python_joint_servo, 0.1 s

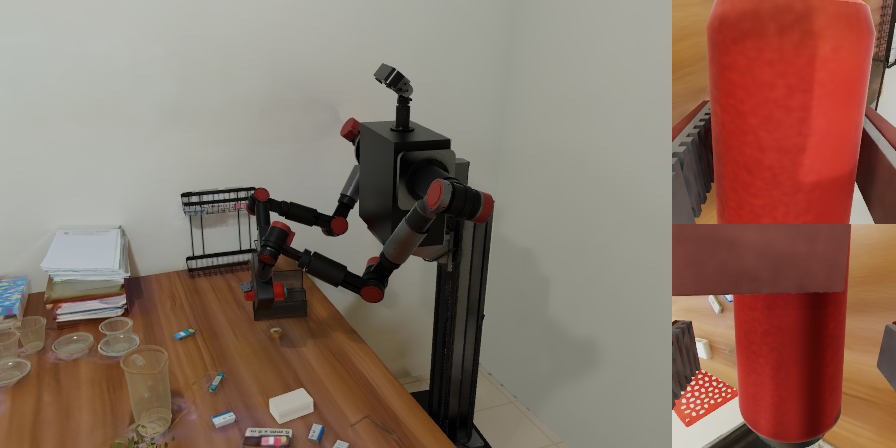R joints 126 -111 -80 -78 23 105 12, 438 -16 220, 6 70 -71, -2 -71 -70, 69. L joints -110 -118 108 -90 -23 96 -30, 471 -1 202, 1 -72 -70, -1 -70 72, 43. Torso joints 651. Base. Head -6 51. Camera 656 1542 978, -24 -91 -34, -97 26 0
right.servo_j([2.194, -1.932, -1.392, -1.367, 0.395, 1.840, 0.213])
right.gripper.move(0.069)
left.servo_j([-1.912, -2.051, 1.883, -1.568, -0.397, 1.683, -0.530])
left.gripper.move(0.043)
torso.move(0.651)
base.move(0.000, 0.000, 0.000)
head.move(-0.104, 0.891)

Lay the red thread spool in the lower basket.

right.servo_j([2.183, -1.944, -1.405, -1.325, 0.384, 1.786, 0.203])
right.gripper.move(0.064)
left.gripper.move(0.000)
head.move(-0.104, 0.888)
